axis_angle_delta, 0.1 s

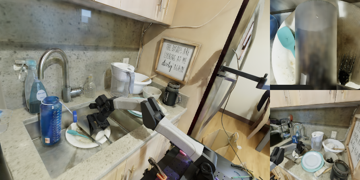R 577 135 -115, 38 30 -88, 8 -95 -29, 74. Camera 25 521 502, 58 -71 -40, -71 -68 17

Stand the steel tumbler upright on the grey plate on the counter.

position: 0.4 0.3 -0.4; rotation: 0.28 -0.91 -0.32 0.9
